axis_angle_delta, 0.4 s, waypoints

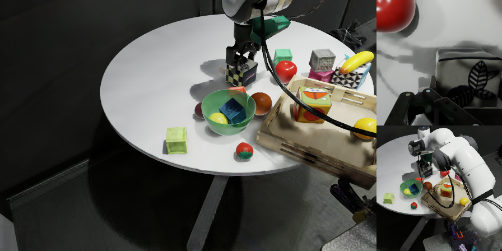R 754 64 60, 0 0 -100, -23 97 0, 80. Camera 137 531 561, 65 -26 -71, -44 -90 -8

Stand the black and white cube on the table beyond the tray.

position: -0.2 0.1 0.0; rotation: -0.06 0.99 -0.11 0.7; gripper: 4.0
